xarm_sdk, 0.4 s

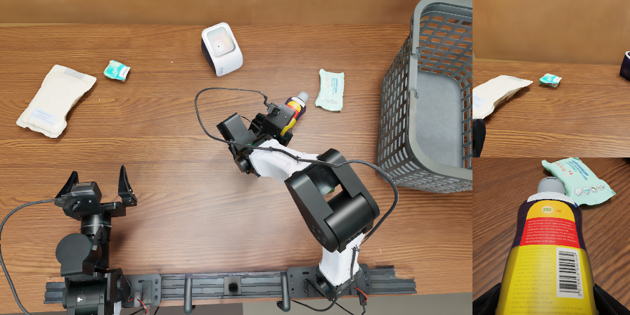R 397 -162 62, 62 -56 -54, -64 -76 6, 56. L 244 259 190, 99 6 -9, 6 -100 3, 98. Camera 50 -2 903, 30 -4 -95, -5 -100 3
right.set_servo_cartesian([396.7, -162.1, 62.4, 173.6, -56.9, -34.7])
right.set_gripper_position(487)
left.set_servo_cartesian([244.0, 259.1, 190.5, 163.9, -84.5, 19.5])
left.set_gripper_position(847)

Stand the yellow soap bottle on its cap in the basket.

right.set_servo_cartesian([425.8, -201.8, 182.8, 196.9, -46.9, -57.8])
right.set_gripper_position(134)
left.set_servo_cartesian([244.0, 259.0, 190.6, 163.9, -84.6, 19.4])
